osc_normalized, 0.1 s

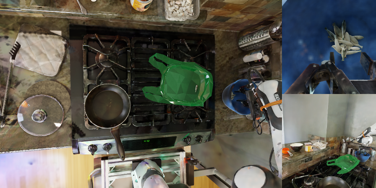R 428 -520 44, 0 0 -100, 96 29 0, 50. Camera 452 209 770, -1 -21 -98, 0 -98 21

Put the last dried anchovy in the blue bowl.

[-0.001, -0.001, 0.036, 0.000, 0.000, 0.000, -0.12]
